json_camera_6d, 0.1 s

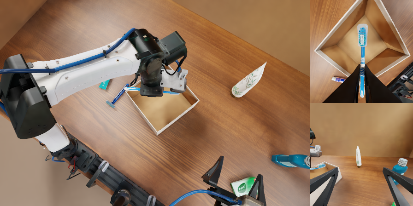R 218 172 509, 44 -87 22, 90 43 -8, 100. L 0 -44 656, 11 31 94, -5 95 -30, 11. Camera 758, 0 -26 -96
{"right": {"position": [0.218, 0.172, 0.509], "rotation": [0.021, -0.231, -0.973, 0.897, 0.434, -0.084], "gripper": 0.100}, "left": {"position": [0.000, -0.044, 0.656], "rotation": [0.992, 0.012, -0.123, -0.049, 0.951, -0.305], "gripper": 0.011}}

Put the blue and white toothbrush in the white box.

{"right": {"position": [0.218, 0.172, 0.509], "rotation": [0.021, -0.231, -0.973, 0.897, 0.434, -0.084], "gripper": 0.100}, "left": {"position": [0.025, -0.035, 0.646], "rotation": [0.973, 0.115, -0.202, -0.175, 0.933, -0.315], "gripper": 0.000}}
